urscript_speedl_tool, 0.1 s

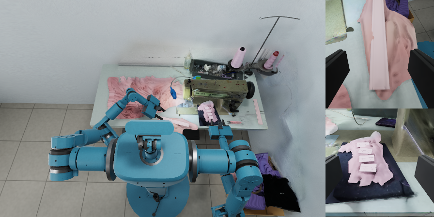R 383 1245 556, 3 40 92, 100 -1 -2, 72. L -6 1245 611, 68 71 -19, -28 1 -96, 58. Camera 1340, 0 88 47, 100 0 0

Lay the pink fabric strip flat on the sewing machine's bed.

speedl(in_tool([0.000, 0.000, 0.000, 0.00, 0.00, 0.00]), a=5) # right
rq_move(0) # right
speedl(in_tool([-0.002, -0.002, 0.003, 0.00, 0.01, 0.04]), a=5) # left
rq_move(53) # left
